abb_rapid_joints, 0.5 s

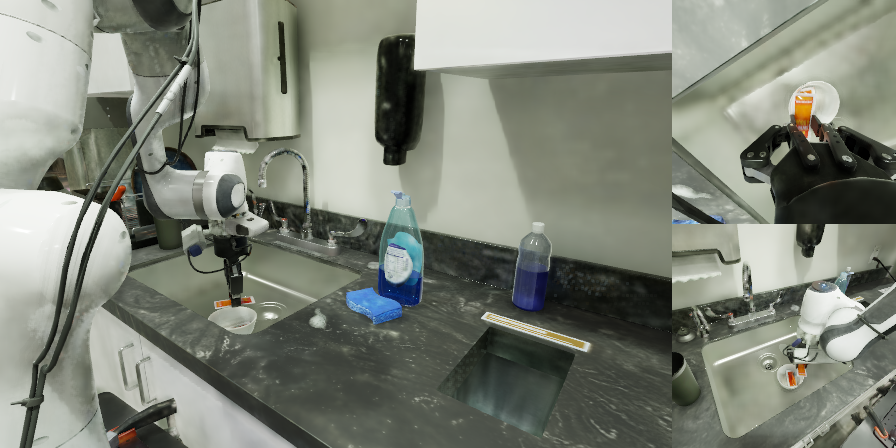R joints 19 21 6 -133 -4 154 63, 465 232 -27, 0 1 -100, 56 83 1, 34. Camera -107 -454 405, 79 54 -28, 56 -83 -1
MoveAbsJ [19.4,20.5,6.5,-133.1,-4.4,154.0,63.2], vmax, fine, tool0;
g_MoveTo 34.1;

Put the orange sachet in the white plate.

MoveAbsJ [23.1,33.4,4.8,-123.8,-6.9,157.0,66.2], vmax, fine, tool0;
g_MoveTo 0.2;
